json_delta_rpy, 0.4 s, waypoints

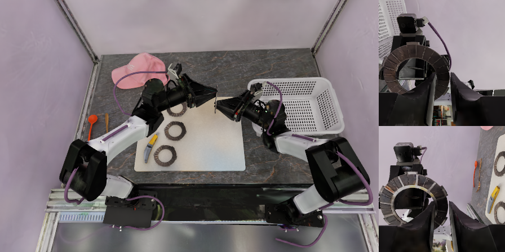R 321 -9 231, 51 86 4, 7 1 -100, 20. L 315 19 308, 49 -87 2, -7 -2 100, 19. Camera -133 5 945, 44 10 -89, 11 -99 -6

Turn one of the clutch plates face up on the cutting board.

{"right": {"grip": 0.00}, "left": {"grip": 0.48}}
